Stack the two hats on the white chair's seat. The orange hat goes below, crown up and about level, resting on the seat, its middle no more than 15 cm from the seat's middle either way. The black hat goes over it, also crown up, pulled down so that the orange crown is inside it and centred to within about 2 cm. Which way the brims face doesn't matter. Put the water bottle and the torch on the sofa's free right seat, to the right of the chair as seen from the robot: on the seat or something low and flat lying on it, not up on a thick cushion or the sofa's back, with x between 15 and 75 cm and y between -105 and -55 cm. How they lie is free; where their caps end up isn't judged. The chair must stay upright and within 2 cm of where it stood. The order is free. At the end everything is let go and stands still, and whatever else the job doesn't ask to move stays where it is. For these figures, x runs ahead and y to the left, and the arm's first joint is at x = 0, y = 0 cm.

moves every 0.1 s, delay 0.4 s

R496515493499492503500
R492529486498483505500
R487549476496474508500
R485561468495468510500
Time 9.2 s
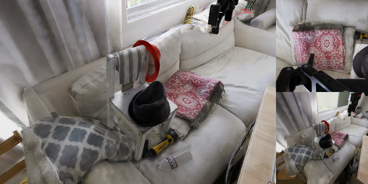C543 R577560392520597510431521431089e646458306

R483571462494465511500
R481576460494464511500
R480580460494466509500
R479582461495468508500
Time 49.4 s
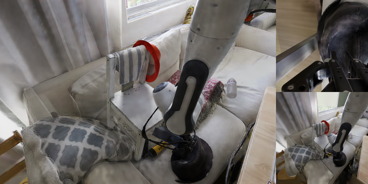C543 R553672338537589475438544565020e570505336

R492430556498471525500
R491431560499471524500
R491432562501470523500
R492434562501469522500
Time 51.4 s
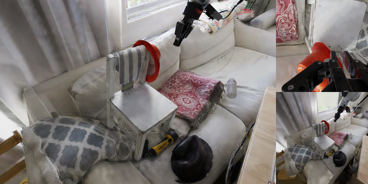C543 R543584419458588479445457428020e626466347

R485487528506489522500
R486492522503495515500
R486495517501499510500
R486495513500500507500
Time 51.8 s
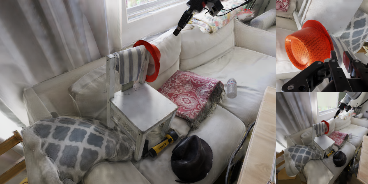C543 R542576427442578476476456414020e629467350

R487494513500501506500
R489494514499501506500
R492496513499501505500
R496500510499501503500
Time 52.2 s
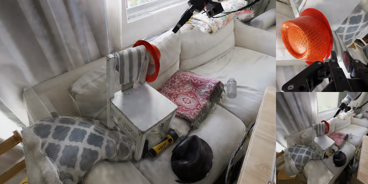C543 R541575430435572474489458410020e631469354

R498501505
hold
R499499498
R500498497
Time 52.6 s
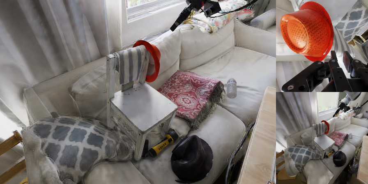C543 R539573433432569475490457410020e631471356

R501498498
R502499498
R502499498
R502499498
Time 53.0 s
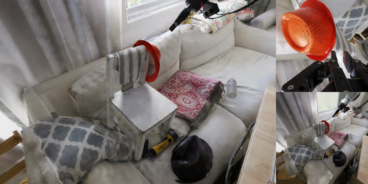C543 R538574434431568474490456411020e632472358

R502499498
R502499498
R502499498
R502500498
R502501498
R502502498
R502502498
R502502498
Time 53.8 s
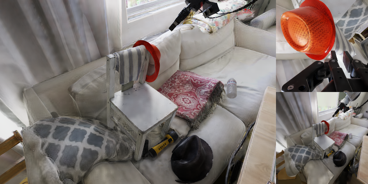C543 R538573434431568474491457410020e632471358

hold
hold
hold
hold
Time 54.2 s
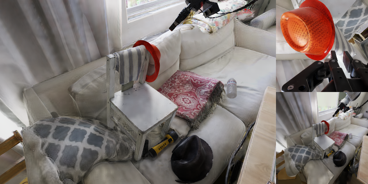C543 R538573433431568474491457410020e632471357

hold
R491508498
R483516496
R468530492
R455543490499501500500
R450548490
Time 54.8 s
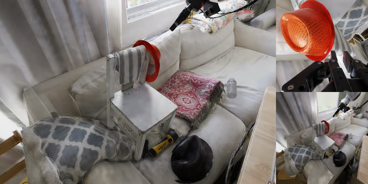C543 R538573433432568474490456411020e631471357

R450549491
R457541495499502502500
R462533499499502503500
R470521502500502503500
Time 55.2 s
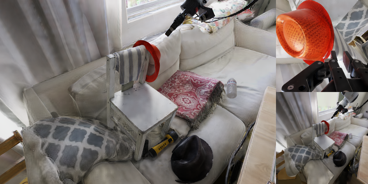C543 R531580429433570474490457410020e628473359

R474513503500502504500
R481507506500502504500
R485503508500501504500
R488502509501501503500
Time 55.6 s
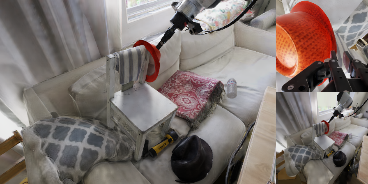C543 R521592423434570473489456411020e624478364

R489502510501501503500
R489502509501501503500
R489502509501501503500
R490503507
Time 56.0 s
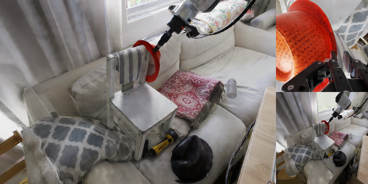C543 R518594422434570473489455411020e622479365

R493503505
R497502503
R499500502
hold
hold
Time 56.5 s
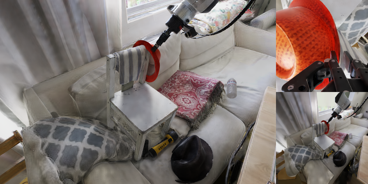C543 R516594424432569474488456411020e622480366

hold
hold
R500500500500500500481
R500500500500500500481
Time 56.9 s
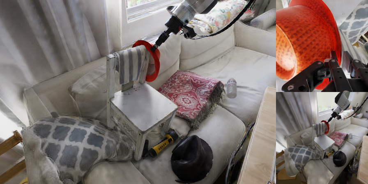C543 R515595424432568475489456411020e622481368

R501500499500500500484
R501500499500500500494
R501500499500500500495
R501500499500500500495
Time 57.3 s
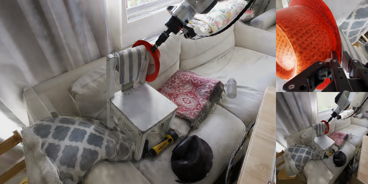C543 R515595425432568475489456411012e622482368

R501500499500500500495
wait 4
R508493506
R515486513
R527481525
R538477535
R550484527499500491495
R559493515498502483495
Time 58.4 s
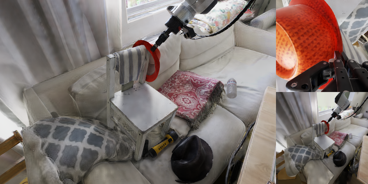C543 R516595425431568475489456411006e623482368

R557505489497506473495
R553511468497509466495
R545518447499510461495
R540520436503510459495
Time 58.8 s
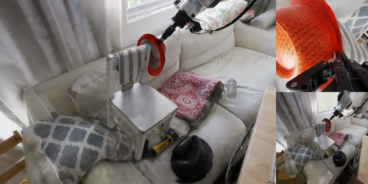C543 R526591435431569477487456411006e626481368

R527522426508508460495
R518523421512506463495
R504523419515502468495
R495522421517500473495
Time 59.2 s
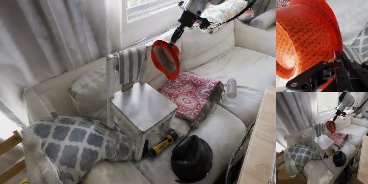C543 R538597429452584477469459414006e624476361

R486521425519497477495
R481520430520496479495
R474520436522496481495
R468522440524496482495
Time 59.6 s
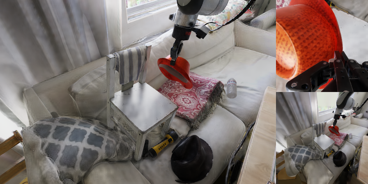C543 R537608401487598487457483411006e614470348

R460527448527497482495
R453531456530498481495
R443532473534500482495
R435533487537501484495
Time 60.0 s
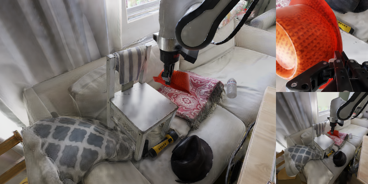C543 R530614380505600503462505408006e605471340

R435539500535501487495
R437546507533501491495
R451549514523502496495
R464549519515502500495
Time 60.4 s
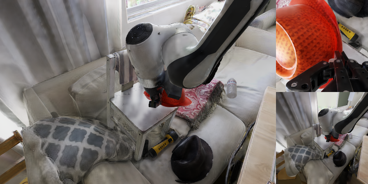C543 R516623358524592532472538412006e587481330

R475536522509502503495
R482522524507502504495
R484507520506501505495
R487502519506500504495
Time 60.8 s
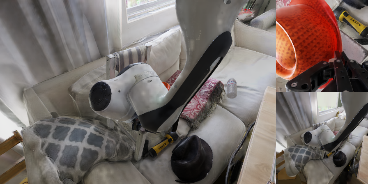C543 R504636354530582548476555420006e571497323

R489501518505499503495
R490500518505499503495
R490500517505499503514
R490500517505499503514
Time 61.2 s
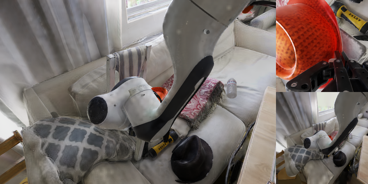C543 R501644355530582549474557422006e566506322

R493499514505500502513
R496498507503501501500
R498497502
R500496499
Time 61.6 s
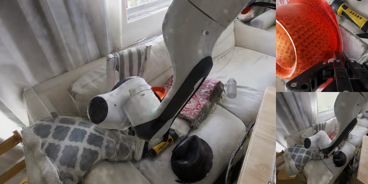C543 R500645357529581551474557422011e566506323

R501496499
R502497499
R503497499
R503497498
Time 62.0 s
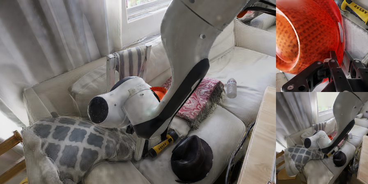C543 R498645360527581553473559424020e565508323

R502498498
R502498498
R501498499
R501498499
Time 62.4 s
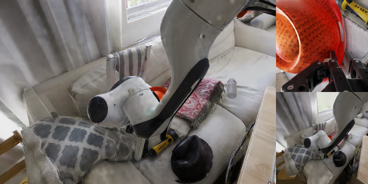C543 R498645360527580553473559424020e565508323

hold
hold
hold
hold
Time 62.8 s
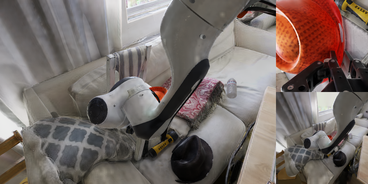C543 R498645360528580553473560424020e565508323

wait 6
R499490492500501500500
R497480485500502501500
R504476478501512505530
R514475474501522508530
R525482474502529510527
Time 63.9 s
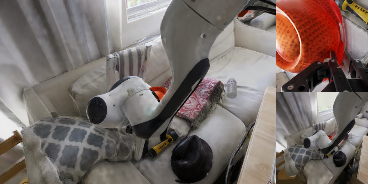C543 R498644360528580553473560424020e566507322

R533489477502533511519
R542499479502534512510
R548507481503535512500
R556518481503535512500
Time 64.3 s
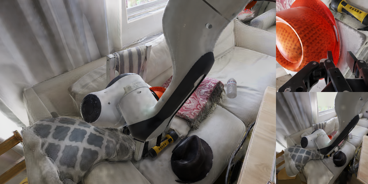C543 R499638354530581551461559429036e567503321

R561527481503536513500
R566535481504536512500
R569539481504536511500
R562536483504536509500
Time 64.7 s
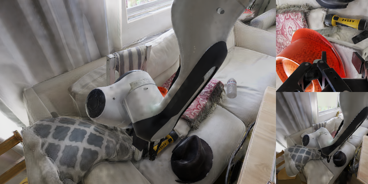C543 R510638347537583542434556449051e570498320

R552530486503536508500
R539523489503537506500
R528518491502537506500
R520515494502538505500
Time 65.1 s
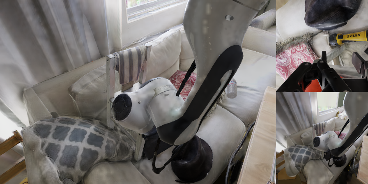C543 R529648342543585531416550479051e571495321

R515515495501538504500
R512514497501538503500
R509514497500538503500
R506514496500538502500
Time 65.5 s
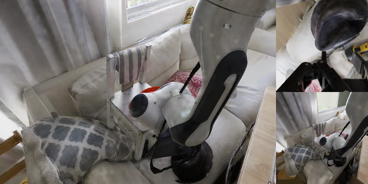C543 R543655337548586516413546518051e572496323

R504513496500538502500
R501513496500536502500
R500512496500534502500
R498511497500524502500
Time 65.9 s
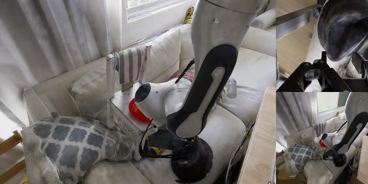C543 R548656336550586498425545549051e573496328

R497510498500514502500
R496509499500507502500
R495509498500504502500
R495509498500503502500
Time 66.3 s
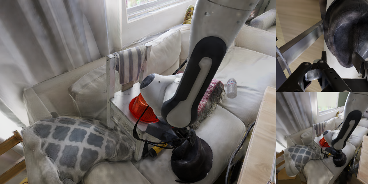C543 R549657336548586483443545569051e573496332

R495509499500502502500
R496508501
R498506501
R498504501
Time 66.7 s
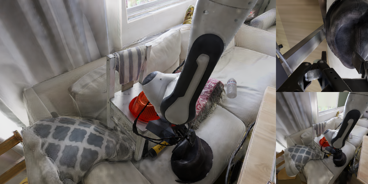C543 R550658335546586479449545573051e574496334

R497501501
R497500501
R497499501
R498499500
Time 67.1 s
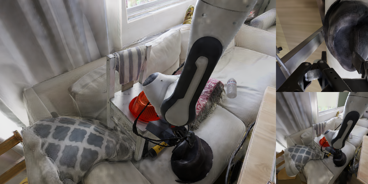C543 R549660335545587479449544574051e573497334

hold
hold
hold
hold
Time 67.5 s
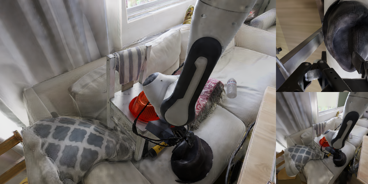C543 R549660335544587479449544574051e573497334

R508513497
R515526495498500498500
R525547490497500498500
R532565487496500498500
R532569486496500499500
R530567486497500500500
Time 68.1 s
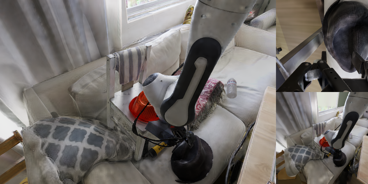C543 R549661335545587479449544574051e573499335

R521553489
R513540491
R504522495
R498510499
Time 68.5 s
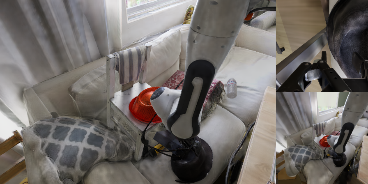C543 R559676331547585476451548573051e568509337

R496503501500499502460
R496500502500499502460
R497499501500499501460
R498499501500499501462
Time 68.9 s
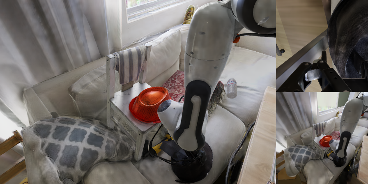C543 R565688328548584474452550572051e565520338

R499499501500499501471
R499499501500499501481
R500499501500500501489
R501499500500500500492
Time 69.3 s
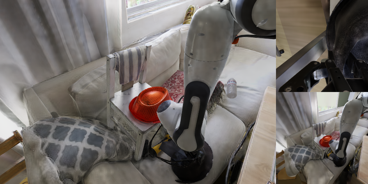C543 R564689328547584474452549572025e565521339

R501499500500500500492
R501499500500500500492
R501499500
R501499500
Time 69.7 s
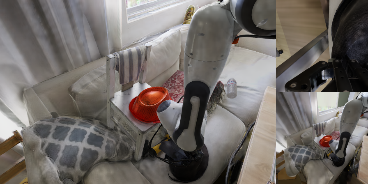C543 R564689328547585474451549572009e565521339

R501499500
R501499500
R501499500
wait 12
R500485501
R500472501
R500448501500501501492
R500427500500501502492
R501410500500502504492
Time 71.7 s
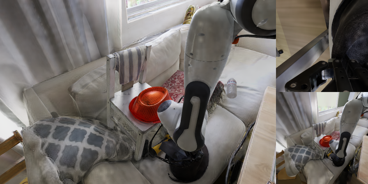C543 R564689328547585474451549572009e565520338

R503400498500503506492
R505396497499504508492
R507396497499505508492
R508397498499505509492
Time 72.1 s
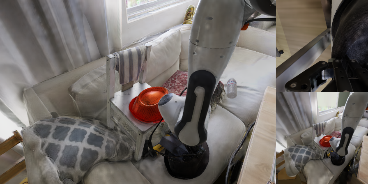C543 R563675329544586475450547573009e570506337

R508399498499505509492
R506400499500505510492
R505401500500505510492
R499402506500505510492
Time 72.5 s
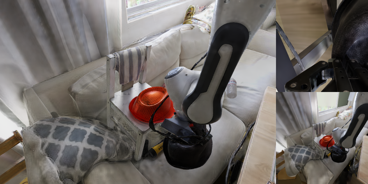C543 R562648329535590472450543575009e586483333

R494404511501505511492
R483412524501505511492
R475420534501506510492
R464440548500506508492
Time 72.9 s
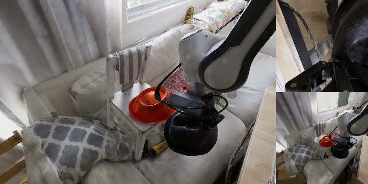C543 R562624330526592470450539577009e607466326

R454456558499506506492
R445479566498505503492
R440497570498504501492
R437515572498503498492
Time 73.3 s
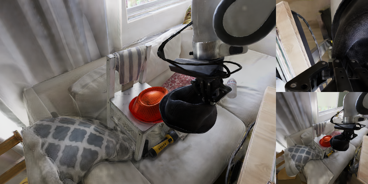C543 R557599336513595471450531581009e628458317

R436527572498502496492
R443530564498501495492
R451529556498500495492
R466522540499499495492
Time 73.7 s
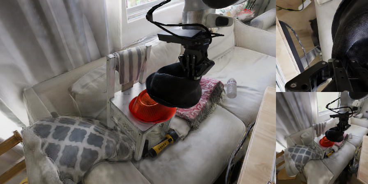C543 R544589353503596471453527584009e627459320

R479514526500498495492
R488507516500498496492
R493502511501498496492
R495500509501498496492
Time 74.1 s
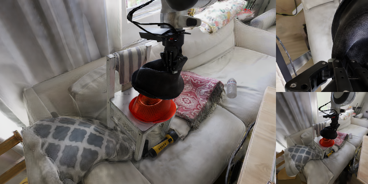C543 R530595369502595469455528585009e612465332

R496500509501499496492
R496501508501500497492
R496503506
R498503504
